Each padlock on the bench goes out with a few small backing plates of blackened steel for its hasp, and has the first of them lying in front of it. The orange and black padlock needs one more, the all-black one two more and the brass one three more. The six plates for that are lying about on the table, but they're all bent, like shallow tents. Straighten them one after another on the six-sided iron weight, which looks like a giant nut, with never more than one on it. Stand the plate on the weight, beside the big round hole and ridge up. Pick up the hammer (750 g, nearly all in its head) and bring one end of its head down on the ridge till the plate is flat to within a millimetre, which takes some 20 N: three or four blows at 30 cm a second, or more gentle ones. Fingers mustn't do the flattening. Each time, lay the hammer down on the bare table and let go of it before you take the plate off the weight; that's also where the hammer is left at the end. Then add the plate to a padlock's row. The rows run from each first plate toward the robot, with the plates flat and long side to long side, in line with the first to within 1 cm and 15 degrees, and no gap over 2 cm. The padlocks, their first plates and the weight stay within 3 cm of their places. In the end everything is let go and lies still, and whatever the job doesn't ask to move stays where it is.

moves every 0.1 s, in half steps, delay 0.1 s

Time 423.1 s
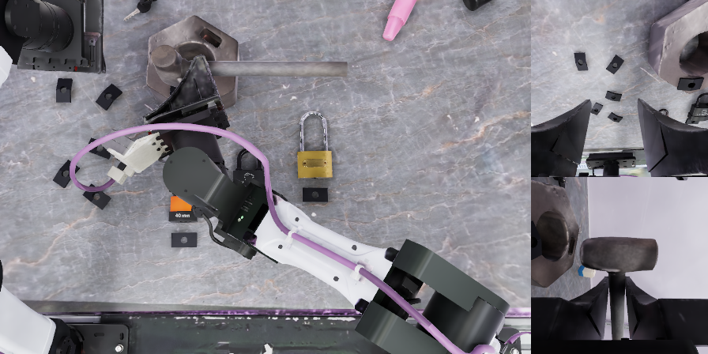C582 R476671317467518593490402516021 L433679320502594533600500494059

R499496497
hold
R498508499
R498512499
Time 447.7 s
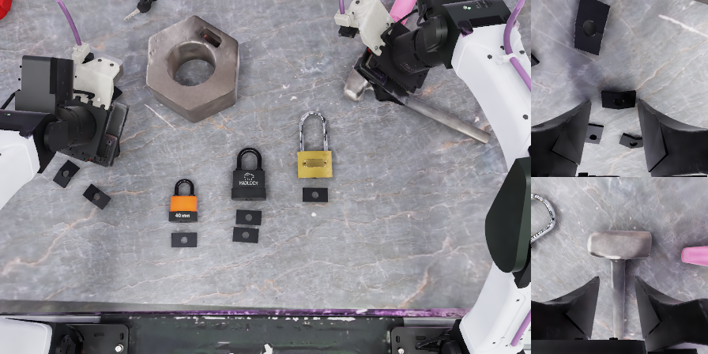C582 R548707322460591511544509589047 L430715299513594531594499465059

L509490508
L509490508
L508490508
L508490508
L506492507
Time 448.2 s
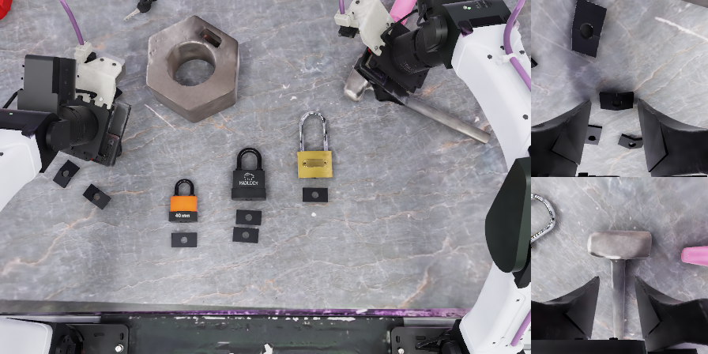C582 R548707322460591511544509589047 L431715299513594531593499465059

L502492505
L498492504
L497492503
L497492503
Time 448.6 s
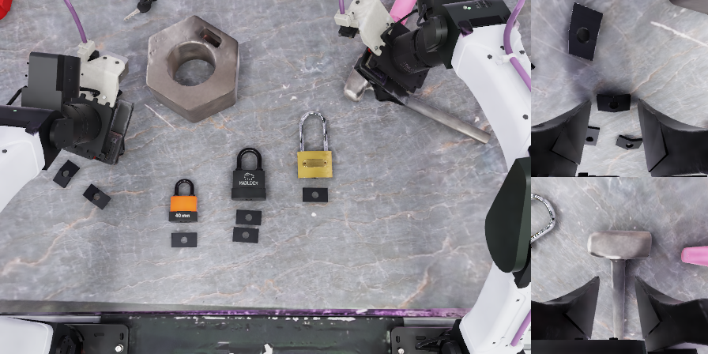C582 R548707322460591511544509589047 L432715299513594530594498465059

L497492503
L497494503
L497494503
L497494503
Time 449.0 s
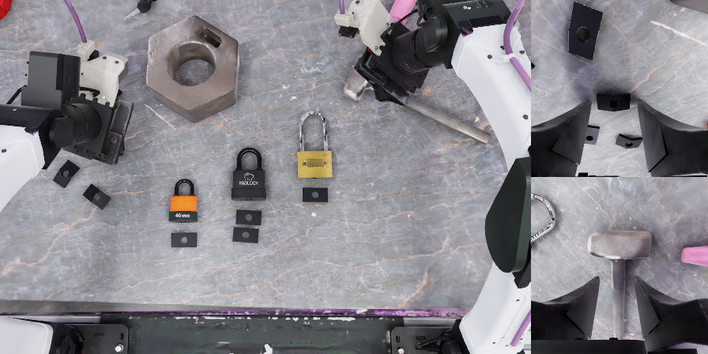C582 R548707322460591511544509589047 L432714299513595530594499465059

L497494503
L498494504
L498494504
L498494504
L498494504
L501494503
L501496503
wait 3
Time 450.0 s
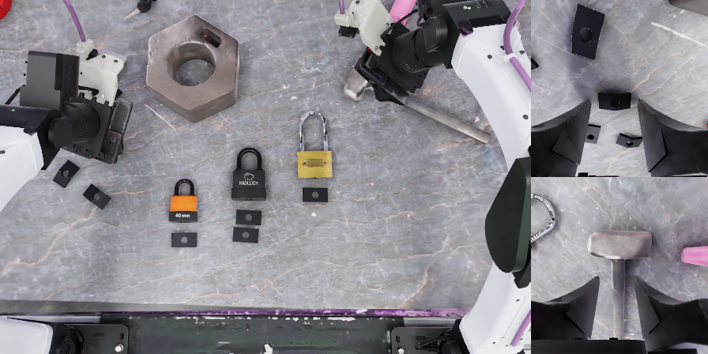C582 R548707322460591511544509589047 L432714300512594531594499465059

hold
L500504500500500500494
L500506500500500500494
L500506500500500500474
L500506500500500500478
L500506500500500500485
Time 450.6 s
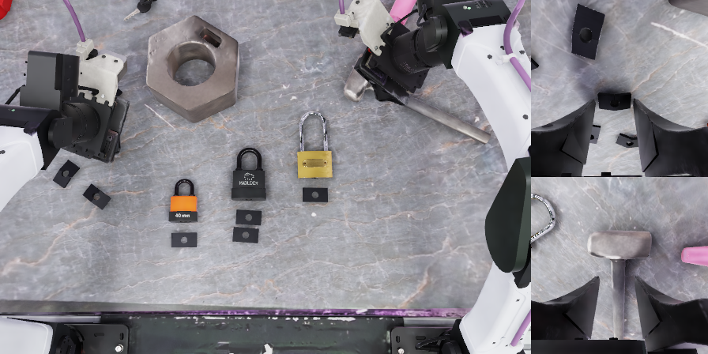C582 R548707322460591511544509589047 L432714300512594531594499465043

L501508498
L501508498
L499508497
L499508497
L503484499
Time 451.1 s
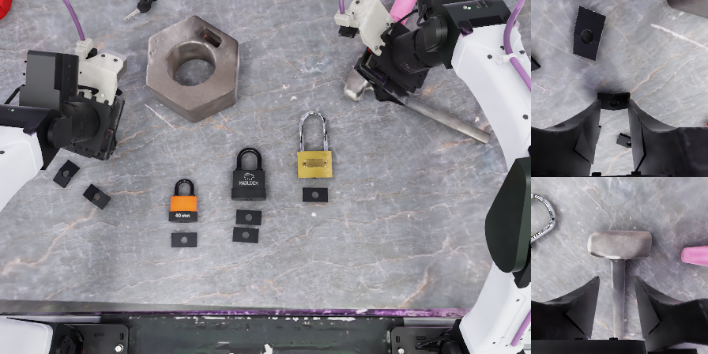C582 R548707322460591511544509589047 L432713300512594532594499465034

L507462499
L519438502496496500500
L530414511498492499500
L544406514500488500500
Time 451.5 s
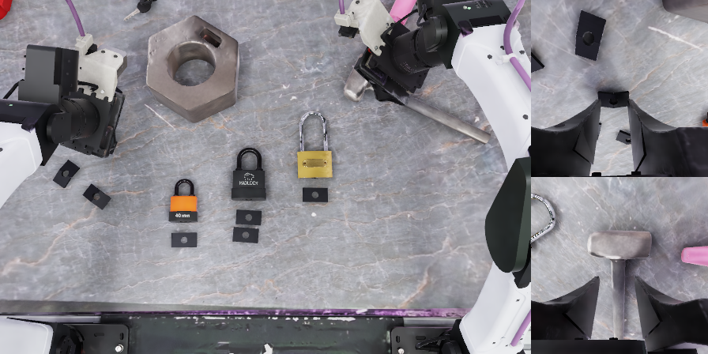C582 R548707322460591511544509589047 L433710301512594531594499465034

L549408508498484499500
L550418504496480500500
L551426502493478501500
L555432504491478501500
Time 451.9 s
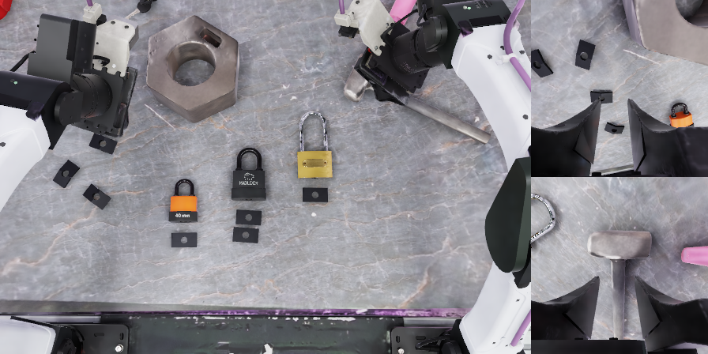C582 R548707322460591511544509589047 L442697306512593535595499469034

L556442507490478502500
L557458505486476503500
L557466505485476504500
R501506498498500499494 L560472508488476503500
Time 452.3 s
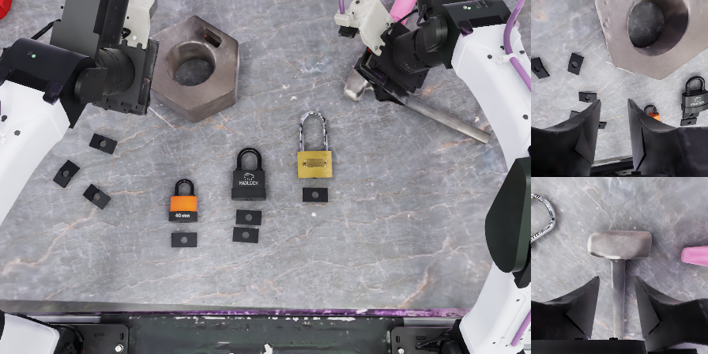C582 R548707322460591511544509589047 L451687310511592537597499475034

R501514498500500500494 L562476512489476504500
R501524498 L562496512489476504500
R501534498 L557514509489478504500
R502536496 L536522502489480504500
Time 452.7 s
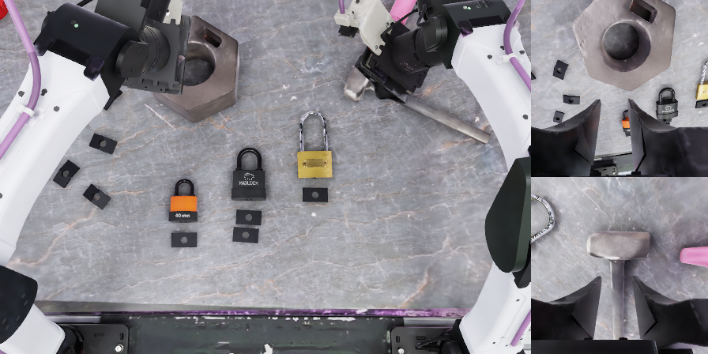C582 R548708323460591512544508590042 L465682316508593536599498483034

R500538496 L517534496491482505500
R500534496 L504534495494484504500
R498530495 L503534499496486505500
R500528496 L505538498498490504500
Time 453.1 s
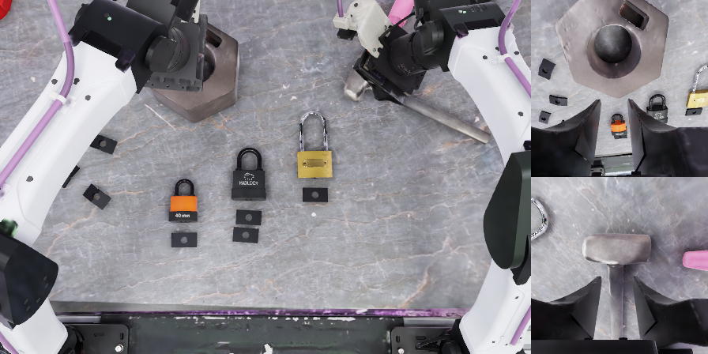C582 R548711323460591512544508590042 L469685316505594534599498490034

R500526496 L504542495496492505500
R501524494 L502538494496492505500
R501524494 L501532498497494503500
R499522493 L499532497498496504500
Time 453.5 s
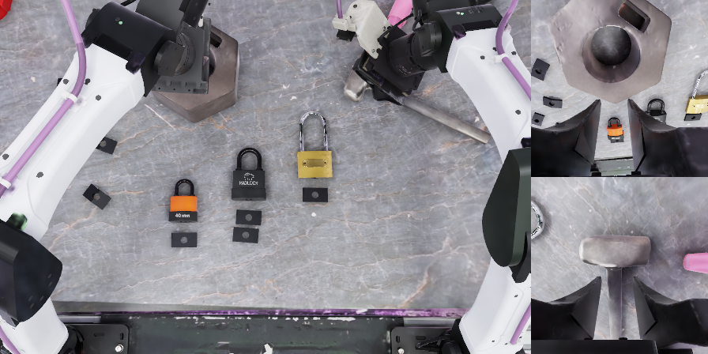C582 R548712323460591512544508590042 L470689316504594534600498492034

R499524491 L498534495496496505500
R499524491 L496534494496496505500
R499522491 L497526497
R499520491 L496524494
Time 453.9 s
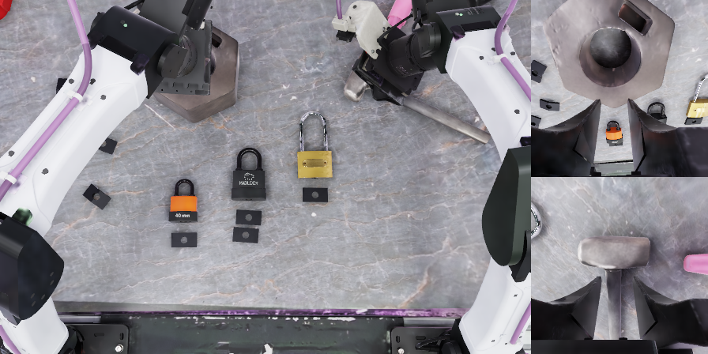C582 R548713323460591512544507590042 L470692316504594534600498493034

R499518491 L496520494
R499518491 L496518494
R499518491 L494518493
R499516491 L494518493
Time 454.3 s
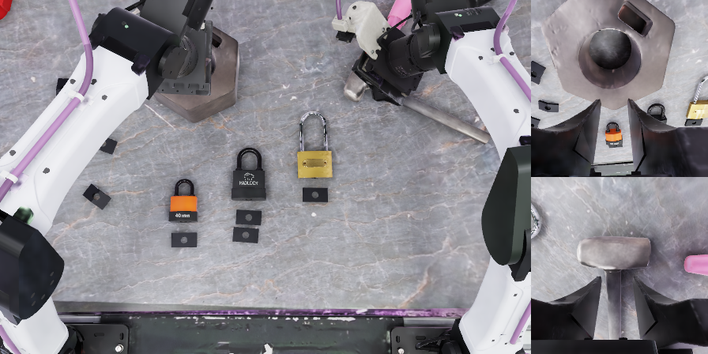C582 R548713323460591512544508590042 L470692317504594534600498494034

R499510493 L497516492
R499504497 L498510495
L499504497
hold
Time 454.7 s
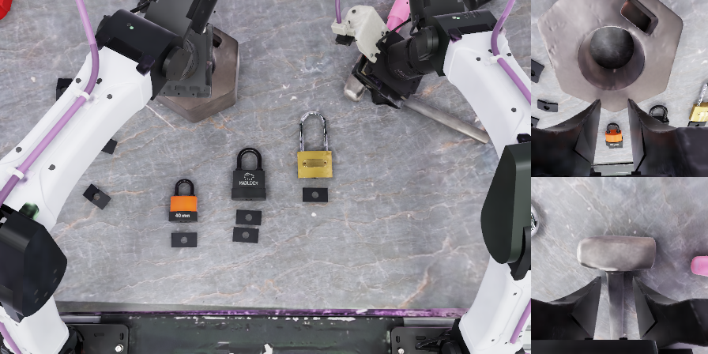C582 R548715322460591511544509589042 L470694316502594533600500495034

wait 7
L495476496500504500500
L493454495500508500500
L480432491501510498500
L471408492503514497500
